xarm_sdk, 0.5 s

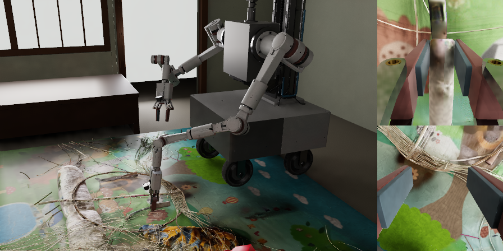R 461 -56 336, 20 33 -92, 61 -78 -15, 54. L 599 241 19, 11 0 -99, -9 -100 -1, 22. Camera 941 1682 960, -32 -88 -34, -94 34 0
right.set_servo_cartesian([460.7, -56.0, 336.1, -171.0, -20.7, 34.7])
right.set_gripper_position(583)
left.set_servo_cartesian([598.8, 241.4, 18.7, -179.7, -6.4, -5.3])
left.set_gripper_position(243)

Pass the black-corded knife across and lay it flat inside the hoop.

right.set_servo_cartesian([460.6, -56.0, 336.2, -171.0, -20.7, 34.7])
right.set_gripper_position(590)
left.set_servo_cartesian([599.4, 240.6, 15.2, -179.7, -6.2, -5.4])
left.set_gripper_position(0)
